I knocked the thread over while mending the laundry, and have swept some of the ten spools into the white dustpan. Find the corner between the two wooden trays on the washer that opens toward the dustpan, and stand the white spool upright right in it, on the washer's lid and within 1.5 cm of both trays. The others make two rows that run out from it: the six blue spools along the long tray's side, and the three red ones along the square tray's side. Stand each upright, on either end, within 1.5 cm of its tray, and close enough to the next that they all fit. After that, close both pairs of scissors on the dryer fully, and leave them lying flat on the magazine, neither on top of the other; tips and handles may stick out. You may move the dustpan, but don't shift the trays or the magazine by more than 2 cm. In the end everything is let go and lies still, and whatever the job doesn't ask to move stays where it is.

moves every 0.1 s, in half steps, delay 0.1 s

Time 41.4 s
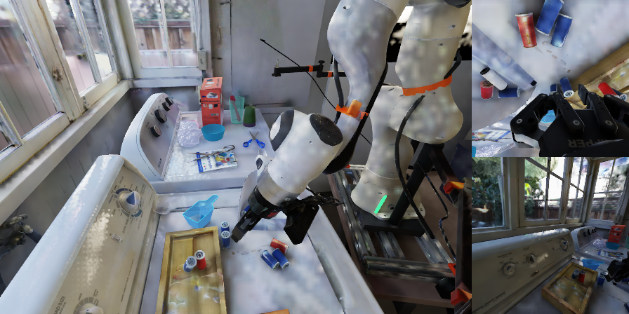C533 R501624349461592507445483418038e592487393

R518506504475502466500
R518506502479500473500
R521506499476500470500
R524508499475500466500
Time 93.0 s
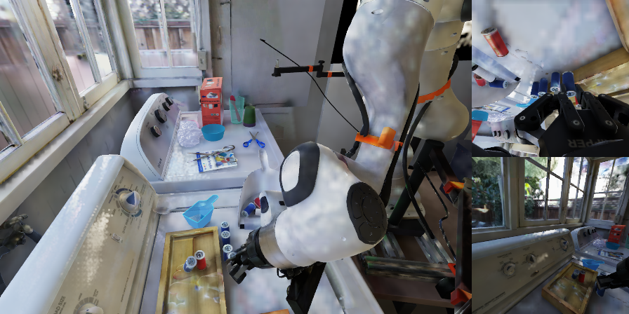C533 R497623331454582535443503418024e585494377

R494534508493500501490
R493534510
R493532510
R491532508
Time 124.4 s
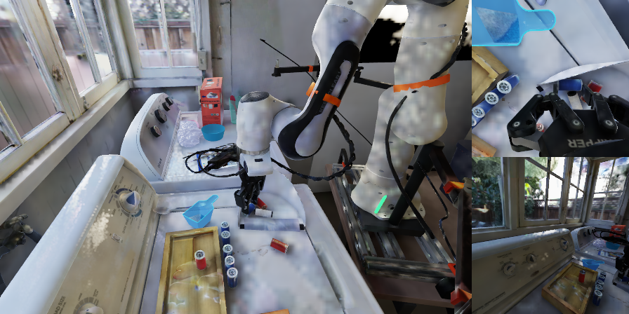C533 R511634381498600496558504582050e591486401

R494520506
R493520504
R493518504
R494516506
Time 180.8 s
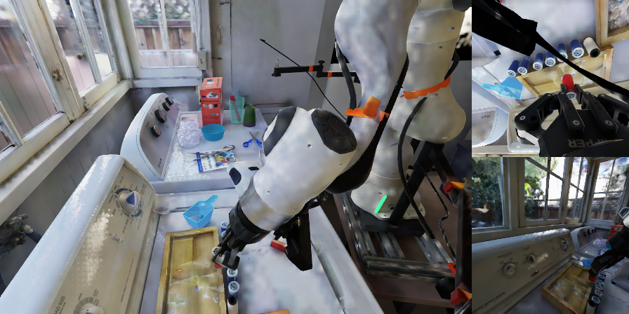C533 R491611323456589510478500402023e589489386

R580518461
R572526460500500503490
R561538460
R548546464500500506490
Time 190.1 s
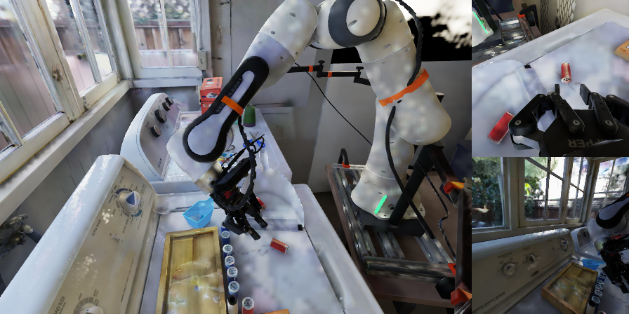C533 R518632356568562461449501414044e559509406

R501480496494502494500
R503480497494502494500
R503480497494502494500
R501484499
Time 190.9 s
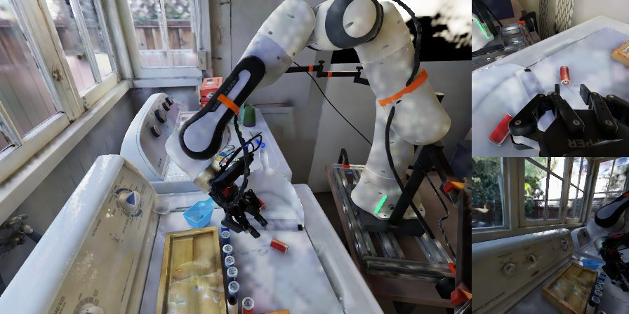C533 R518629355569559458448501415044e558510406

hold
R516510490
R531522483
R543532478
R545540475
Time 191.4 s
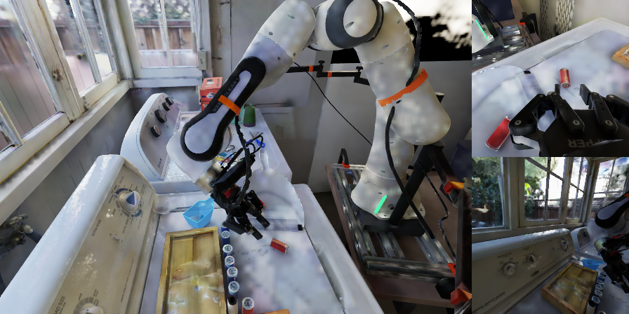C533 R520630354570558458448500414044e558510406

R533536482
R523532486
R514526489503502506500
R509522492503502506500
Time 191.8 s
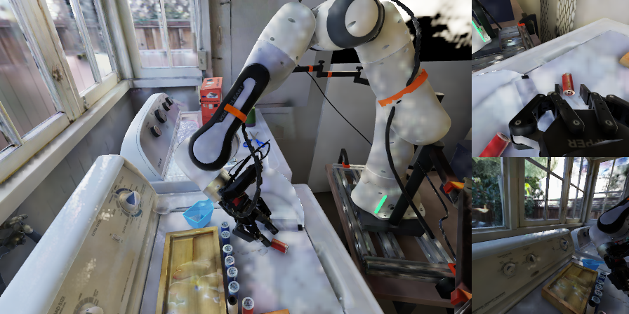C533 R525633351571556458449501414044e558510406

R507520493503502506500
R503518494501502507500
R501516496501502507500
R500514497503502506500
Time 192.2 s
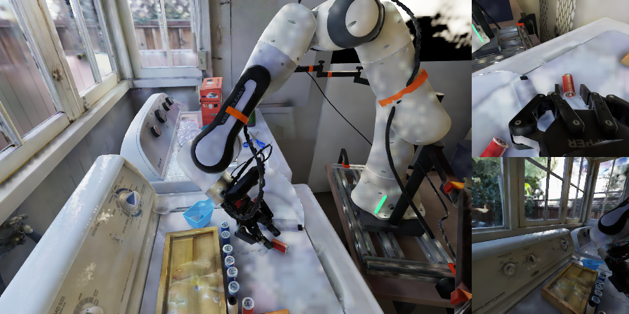C533 R526634351571556457448500414044e558510406

R500512497503502506500
R500512497503502506500
R499512499503500506500
R501510499503500506460
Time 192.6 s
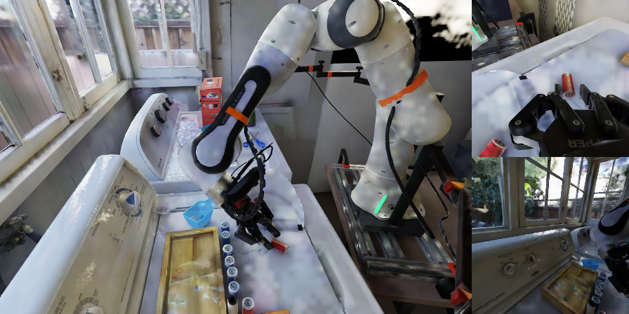C533 R526635350570557457448500415044e558510405

R501506499501500504460
R501502501501500501460
R500496503501500501469
R499496504501500501477
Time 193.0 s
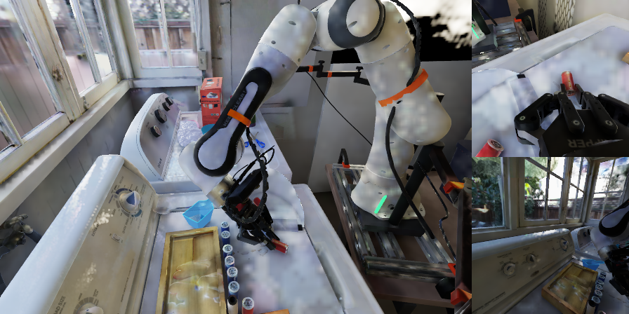C533 R527637350569558457448500415023e558509405

R499496504501500501477
R501496504500500500477
R501496504
hold
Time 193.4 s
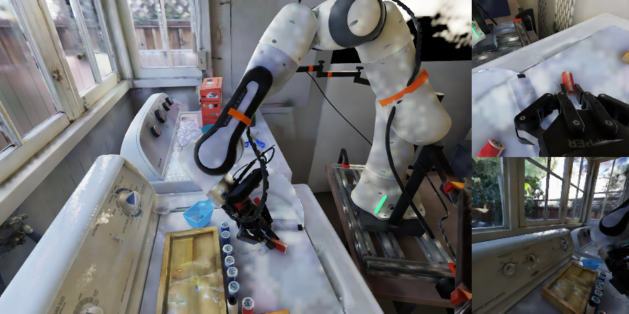C533 R526636350569559457448500415023e558509405

hold
hold
R496478501
R490458504
R491458506
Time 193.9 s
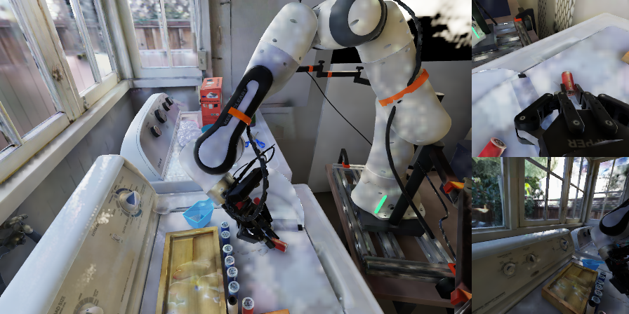C533 R526636350569559457447500415023e559508405

R494466506
R499478504
R501488501
R504494501
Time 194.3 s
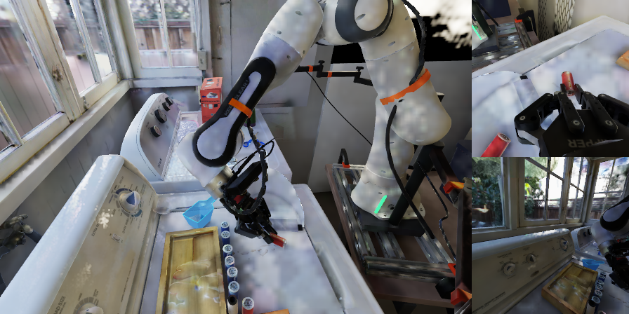C533 R525632351568560458448499415023e561506405

R504494501
R501496501
hold
R497498500
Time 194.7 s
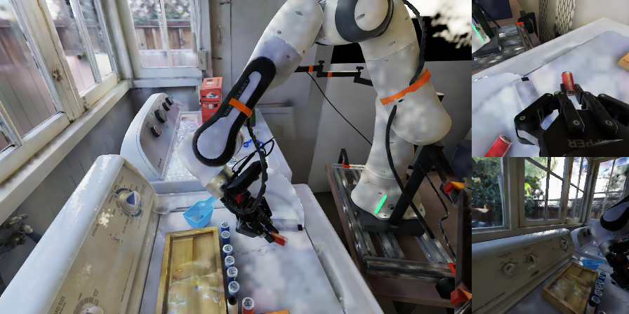C533 R526631351569559458448499415023e561506405

R496498499
R493500499
R494500497
R496502499
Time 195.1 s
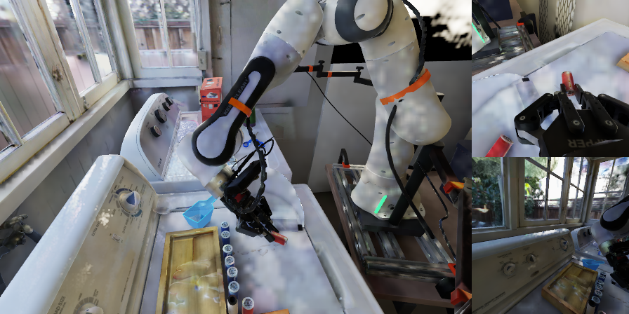C533 R525631351569559457448499415023e561506405

R497502497
R500504497
R500504497
hold
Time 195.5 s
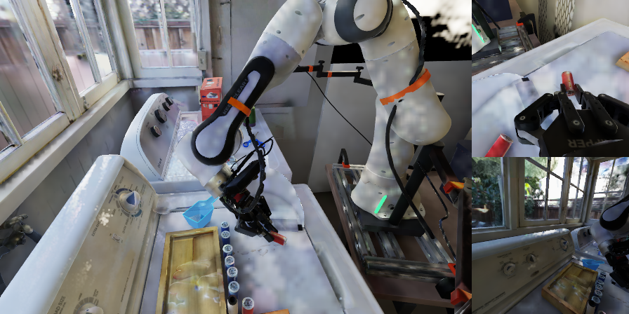C533 R525631351569558457448500415023e561506405

hold
hold
hold
hold
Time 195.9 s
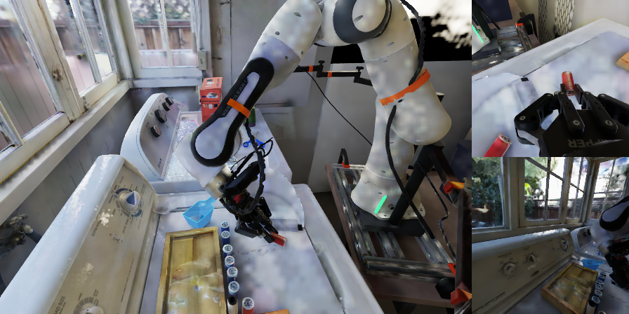C533 R525631351569558457448500415023e561506405

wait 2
R496484499507498516490
R490468496514498531490
R489458486519496545490
R496452479525496557490
R507456473528494560490
R514462472529494561490
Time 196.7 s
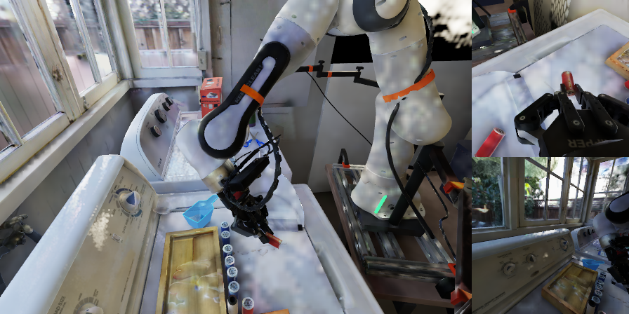C533 R521626346558571461448495415023e568500402

R517470472531494560490
R516476473531494560490
R512480472531494560490
R510482470528494560490
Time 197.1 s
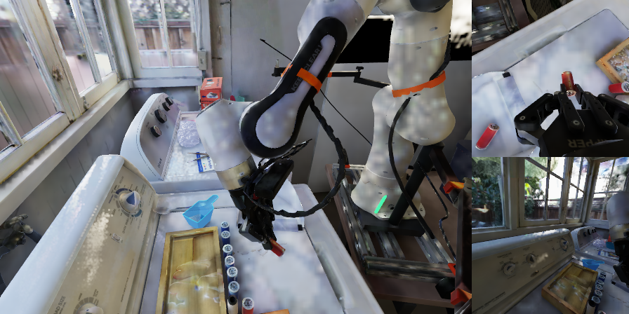C533 R521622338537589472452493413023e583490396

R507484468528494560490
R506486466526492558490
R503488463528492557490
R502490459525492557490
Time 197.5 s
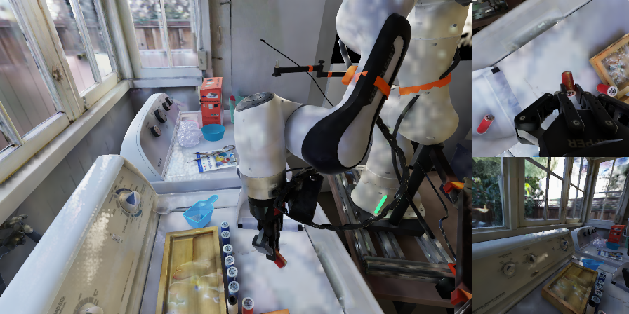C533 R521620330512598486456493410023e593486392

R499492456525492557490
R499494453524492555490
R498496449522492554490
R496502445521492553490
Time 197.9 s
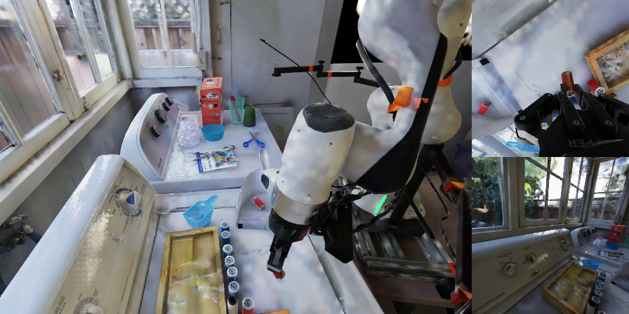C533 R520620324485599502461496408023e596486389

R492510441521490550490
R486518440521492547490
R478526449522492543490
R474532459521494538490
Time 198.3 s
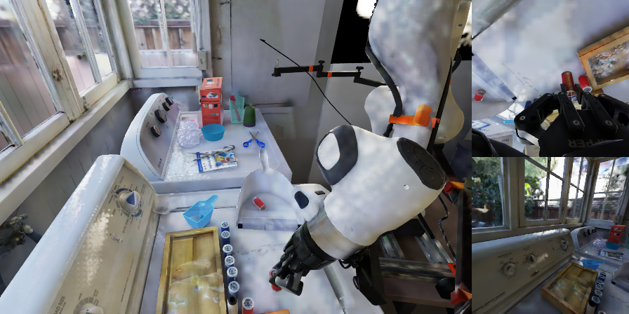C533 R519620317459590513465497406023e594487385

R478528469515494527490
R480530477508494514490
R482526484506494506490
R482522490504494501490
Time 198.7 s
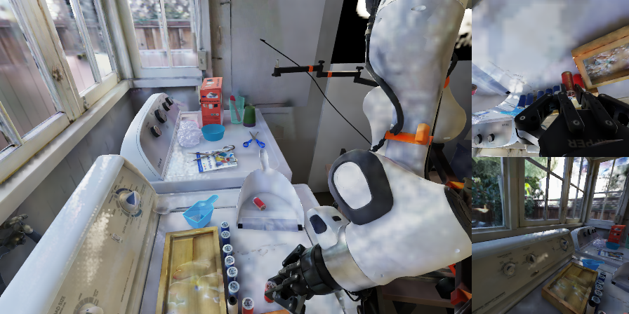C533 R516624313447583519465499406023e588491380

R486516491504494501490
R490516490503494500490
R493516490503494500490
R494516489501494501490
